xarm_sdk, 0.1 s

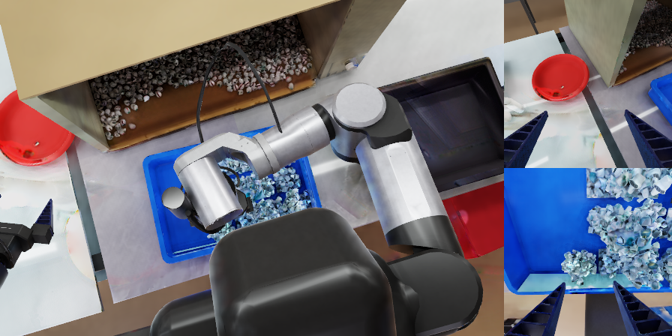R 207 44 112, -5 1 -100, -5 -100 -1, 65. L 348 414 199, 76 -32 -57, -39 -92 -1, 103. Camera 134 1 1095, 16 -5 -99, -29 -96 0
right.set_servo_cartesian([206.7, 43.8, 112.1, -179.6, 2.8, -2.6])
right.set_gripper_position(534)
left.set_servo_cartesian([348.4, 414.1, 198.7, -179.2, -55.6, -23.7])
left.set_gripper_position(850)

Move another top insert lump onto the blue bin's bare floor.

right.set_servo_cartesian([241.5, -0.2, 114.3, -179.5, 1.8, -4.0])
right.set_gripper_position(567)
